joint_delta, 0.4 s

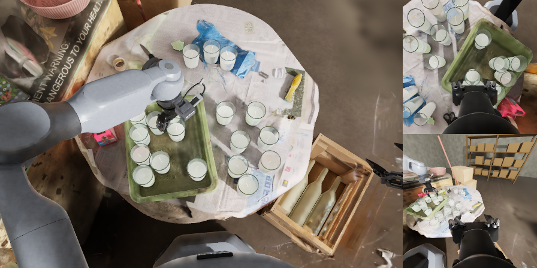R joints -130 49 110 122 50 -36 -54, 306 -459 321, 77 28 -58, 37 -93 4, 90. L joints 142 69 -88 -79 -14 0 62, 523 73 107, 0 0 -100, -61 79 0, 77. Camera 130 19 1038, 35 -3 -94, -10 -100 0

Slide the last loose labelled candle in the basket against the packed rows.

L481492497357499603484506
